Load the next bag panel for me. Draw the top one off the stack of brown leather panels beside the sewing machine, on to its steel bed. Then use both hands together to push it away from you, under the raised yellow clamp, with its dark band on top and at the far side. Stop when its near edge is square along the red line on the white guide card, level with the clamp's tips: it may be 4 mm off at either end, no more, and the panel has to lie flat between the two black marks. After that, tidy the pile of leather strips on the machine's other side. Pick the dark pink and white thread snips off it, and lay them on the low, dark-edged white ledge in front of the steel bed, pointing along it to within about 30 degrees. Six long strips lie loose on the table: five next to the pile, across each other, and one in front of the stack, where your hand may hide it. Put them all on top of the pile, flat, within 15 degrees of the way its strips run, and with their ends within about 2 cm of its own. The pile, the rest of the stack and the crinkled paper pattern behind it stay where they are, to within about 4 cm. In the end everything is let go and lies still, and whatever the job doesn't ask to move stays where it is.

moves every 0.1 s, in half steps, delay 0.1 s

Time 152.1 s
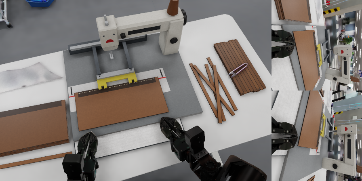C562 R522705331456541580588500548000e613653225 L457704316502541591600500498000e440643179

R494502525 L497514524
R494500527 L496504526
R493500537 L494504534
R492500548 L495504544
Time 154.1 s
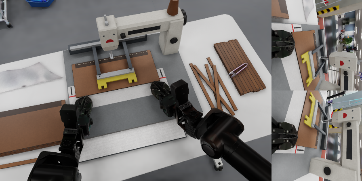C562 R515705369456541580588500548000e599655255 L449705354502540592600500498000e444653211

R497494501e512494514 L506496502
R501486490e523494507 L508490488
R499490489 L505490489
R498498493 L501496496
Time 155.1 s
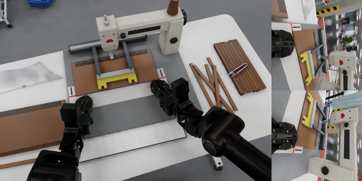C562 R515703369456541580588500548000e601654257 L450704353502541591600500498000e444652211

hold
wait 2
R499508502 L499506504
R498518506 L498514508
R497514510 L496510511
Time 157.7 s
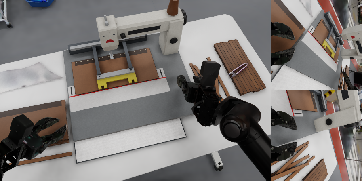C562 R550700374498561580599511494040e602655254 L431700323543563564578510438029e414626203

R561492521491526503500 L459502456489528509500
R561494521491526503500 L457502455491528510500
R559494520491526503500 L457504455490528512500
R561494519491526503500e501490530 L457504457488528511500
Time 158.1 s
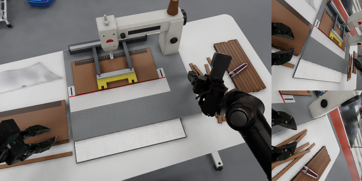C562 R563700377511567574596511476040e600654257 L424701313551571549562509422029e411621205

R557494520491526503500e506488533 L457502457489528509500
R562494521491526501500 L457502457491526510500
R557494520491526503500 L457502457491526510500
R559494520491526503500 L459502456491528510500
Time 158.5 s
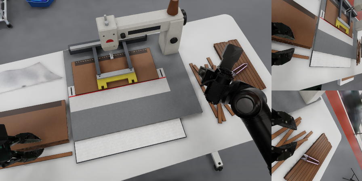C562 R575700379523572565590510458040e599652262 L416702304555578532544506410029e410620209

R557494520490526505500e499484537 L459502458491528510500
R559496518490526505500e503482539 L461502457489528509500
R563494520491526501500 L461502458489528509500
R559494518489526503500 L475500480494516505500
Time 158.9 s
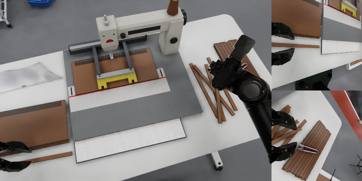C562 R586700381532578554581508442040e598650269 L409702294554583514523501403029e410620214

R557494520491526503500 L490500499
R535492517495516503500
R530496511495514503500
R532498510495516503500
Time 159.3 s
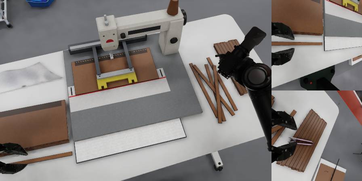C562 R596700384538581544571504430040e597647275 L406702292554584510520500402029e411620217

R536494513495516503500e506478529
R518494510497510503500e508484521
R520494510498508499500
R517498507497508501500
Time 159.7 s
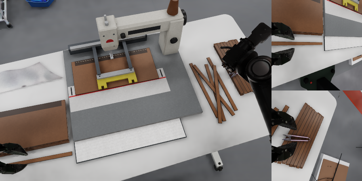C562 R601700385540583537565503424040e597644279 L406702292554584510519500402029e411620218

R517496507497508501500
R517494507497508501500
R517494507497508501500
R517494507497508501500
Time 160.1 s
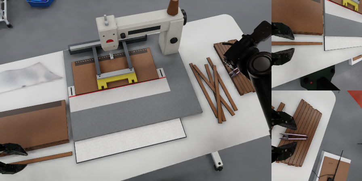C562 R604700386542585533561501421040e596642282 L406702292554584510519499402029e411620218

R517496507497508501500
R511496505
R505496504
R503496503
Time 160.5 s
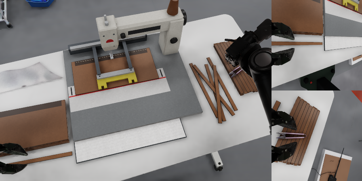C562 R607700386543585530558500419040e596640284 L406702292554584510519499402029e411620218

R503496503
R501496503
R501496503
hold
hold
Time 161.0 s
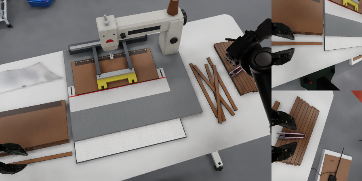C562 R607700386543585530558500418040e596640284 L406702292554584510519499402029e411621218

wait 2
R494520498500498500500 L498522499
R490540497502496501500 L496544499
R490542493 L500542500
R495536490 L499524502
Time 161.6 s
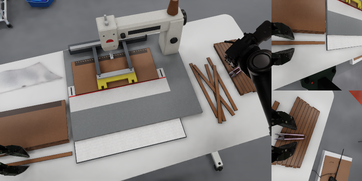C562 R606703387542585532559502419040e596640283 L406708292554584509519499402029e413623221

R497518497 L497508503
R497508497 L497504501
R496502499498500499467 L499500502502498501480
R496502499498500499467 L499500502502498501480
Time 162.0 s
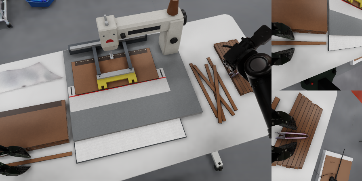C562 R606706386542585531559501419037e596641283 L406710292554584510519500402027e414624223

R496502501500498500475 L499502497500500500485
R496502499500498500491 L499502497500500500495
R497502497500500500495 L501472498
R499502497500500500495 L501442498
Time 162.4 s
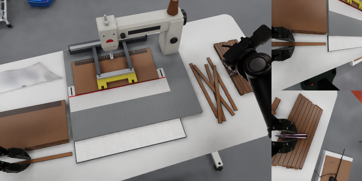C562 R606706386542585532559501419014e596641283 L406709292554584511520500402013e413623222

R498502499500500500494e512496502 L499448502
R485480489e513504493 L515452507500502500506
R474456477 L532442510
R458448472 L546436521
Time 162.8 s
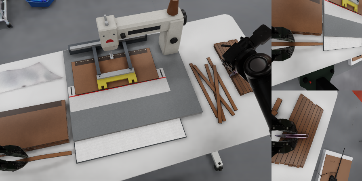C562 R604703384543585531559500419014e597641282 L408699293554584510520499402013e410619216

R454454467 L557446524
R469476478 L541470515
R487494494 L515486507
hold
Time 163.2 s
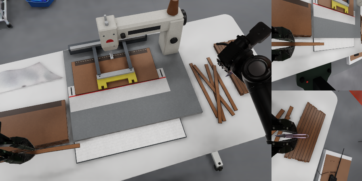C562 R598696380542585532559500419014e596644278 L416691296554584510519499402013e407614212

L499496502
L499496502
L499496502
L499496502
hold
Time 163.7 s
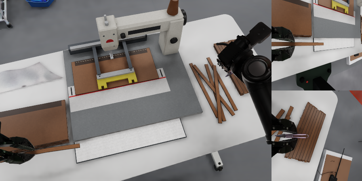C562 R597696380542585532559501419014e596645278 L416691296554584510519499402013e407614211

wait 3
R486500485500482500490 L522500509
R469500472500466500490 L545498518
R465504464501460498490 L557500520
R463502463501460498490 L557502520500500500500
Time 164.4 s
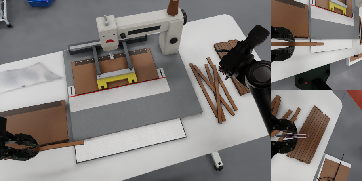C562 R593696376537585537571501429014e600646274 L421690299553584511520500402014e407614212

R463502463501460498490 L559502520
R463500465500460500490 L559502520
R463502463500460500490 L559502520
R465500464501460498490 L558498522
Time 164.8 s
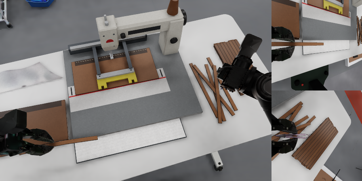C562 R585697369524585546588501452014e608648267 L431690303553584511520500402014e408616213

R463502463501458498490 L557498524500498500500
R463502465500458500490 L557498524
R465502464500460500490 L558498522
R465500464501460498490 L558498522
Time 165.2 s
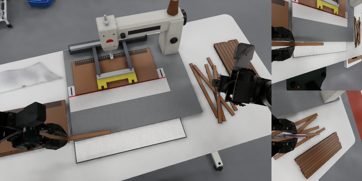C562 R577697362509585552598501480014e616647263 L442690307553584511522500402014e410619215

R463500463501460498490 L557498524
R463500463501460498490 L557498524
R463500463500460500490 L557498524
R463502463500458500490 L558498522
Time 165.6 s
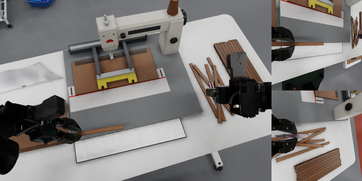C562 R569697355494585552600501509014e624643262 L453690312553584511522500402014e413623220

R465500464501460498490 L558498522500498500500
R465500464501460498490 L557498524
R463500465501458498490 L557498524
R464498468503460499490 L557496524
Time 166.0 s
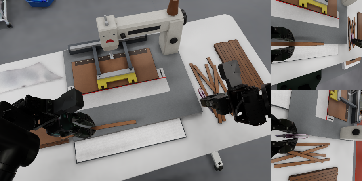C562 R561698347479585548593501538014e630639262 L464689316553584512523499403014e416627225

R462496467503460499490 L558496522
R461498465501460498490 L558498522e530526530
R462496467501460498504 L557498524e532524531
R462496467502458501490 L560498523
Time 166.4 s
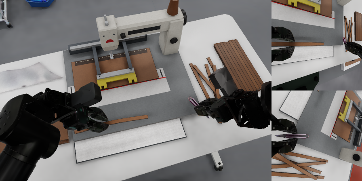C562 R553698340467585541578501563014e634633265 L475689321553584512523500403014e421631231

R464496468502458501495 L556496522500498500500
R464498468501460498495 L556498522
R463496472501460498495 L536498513
R460496473502458501490 L513500504
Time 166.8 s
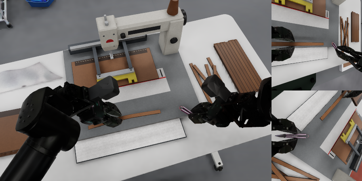C562 R546698332456585529556501583014e637628270 L485688325553584512524500403014e426634237

R460498475502460501490
R458500472503462499504
R452498473503460499500
R448496471500460500490
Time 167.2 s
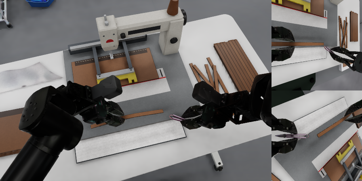C562 R538699326450585516530500595014e636624276 L486688325553584512523500403014e427634238

R446498477500460500490
R449498482502460501504
R451500483502460501500
R453504483503460499490
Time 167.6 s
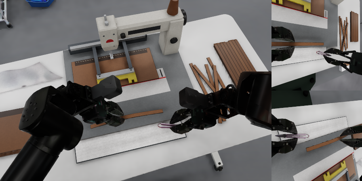C562 R527699321447585500502501600014e631622282 L486688325553584513524500403014e427634238

R467524492501474498490
R480540498500488500504
R496544501e485522493
R499536497500498500490e490522491
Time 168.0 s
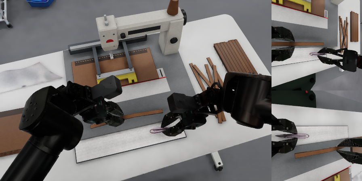C562 R521704319448585493486500599014e625623286 L486689325553584512524500403014e427634238

R499520497500500500524
R498504499500500500525
R497496501500500500520
R499494502500500500508
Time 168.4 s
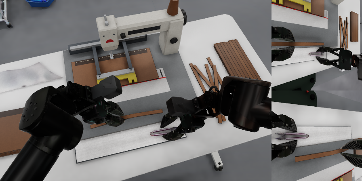C562 R522708319448585492485500599032e624625285 L486689325553584512524500403014e427634238

R486468506499500502500
R474440511500498506500
R471438518502498507500
R462450522501496509500
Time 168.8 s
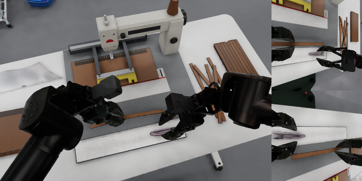C562 R519701319446584491484501599036e624624286 L486689325553584512524500403014e427634238

R447456521499496510500
R449460522499496510500
R448458526501496511500
R450458526501496511500
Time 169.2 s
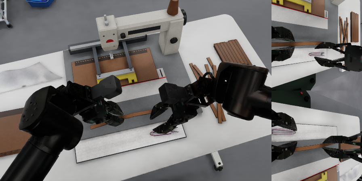C562 R510694321442580488481501598036e619624289 L486689325552584513524500403014e427634238

R451458524501496511500
R472474516500498506500
R477478514499498504500
R475478513499498504500
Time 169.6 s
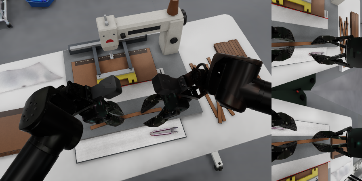C562 R503688325438577486479501598036e615624292 L486689325553584513524500403014e427634238

R472474515500498506500
R480480511
R484484510501500504500
R485484508
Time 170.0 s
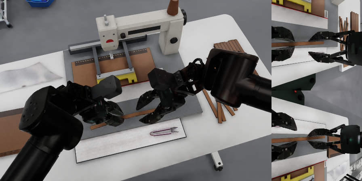C562 R499685326436575485478501597036e612624294 L486689325553584513524500403014e427634238

R487486509
R485486508501498504500
R484484510
R491490510
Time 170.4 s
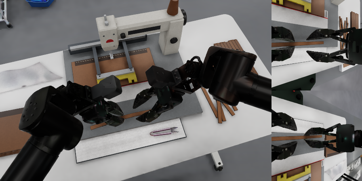C562 R496684327434574484477500597036e610624294 L486689325553584513524500403014e427634238

R494492506
R499494504
R499494504
R499494504
R499496504
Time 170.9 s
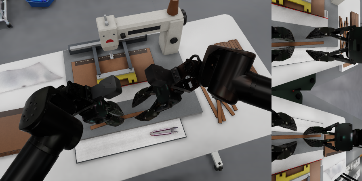C562 R496683327434573484477500597036e610624294 L486689325553584513524500403014e427634238

hold
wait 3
R492510498500500500493
R488516498500500500493
R487520494498500499494
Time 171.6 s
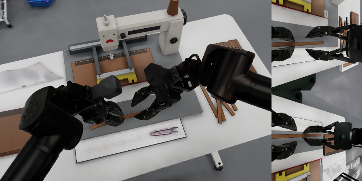C562 R495683328434573485477500597034e609624295 L486689325553584513524500403014e427634238

R490522493
R492520493
R495514494
R499516496
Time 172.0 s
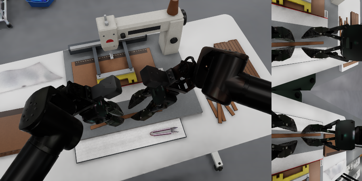C562 R493685328434573484477500597030e607625295 L486689325553584513524500403014e427634238

R499518496
R500520494
R500514494500500500479
R502508494500500500479
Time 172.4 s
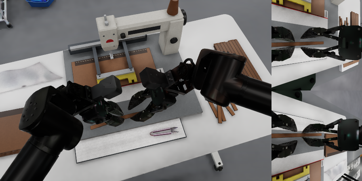C562 R492688328434573484477500597028e606626294 L486689325553584513524500403014e427634238

R502506494500498500484
R501504496500500500494
R503506499
R503506499
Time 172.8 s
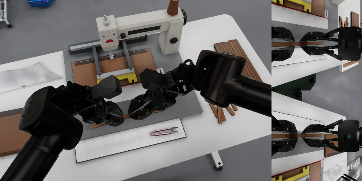C562 R492688327434573484477500597010e606626294 L486689325553584513524500403014e427634238

R503504499
R503504499
hold
hold
